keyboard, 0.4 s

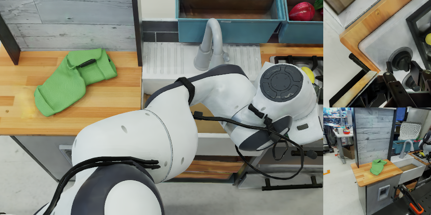R 350 883 374, 44 88 19, 47 -40 79, 31. Camera 922, 0 91 41, 100 0 0

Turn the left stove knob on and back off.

> d3 r2 s1 k5 q12 l3
